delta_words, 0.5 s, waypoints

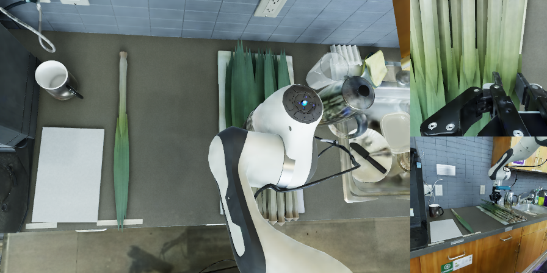R 212 752 131, -1 100 0, -100 -1 0, 23. Camera 998, 14 97 18, 99 -14 0

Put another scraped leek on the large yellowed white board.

R right 49 down 7 away 8 tipaway 0 close 22
